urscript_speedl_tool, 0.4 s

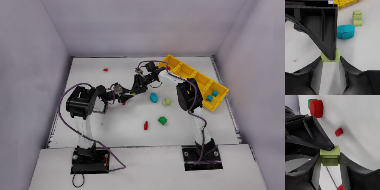R -49 852 532, -85 50 -17, 46 86 23, 31. L -64 852 522, 95 2 30, 30 11 -95, 31. Camera 931, 1 86 51, 100 -1 0

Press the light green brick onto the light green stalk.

speedl(in_tool([0.000, 0.000, 0.000, 0.00, 0.00, 0.00]), a=5) # right
rq_move(255) # right
speedl(in_tool([0.000, 0.000, 0.000, 0.00, 0.00, 0.00]), a=5) # left
rq_move(121) # left
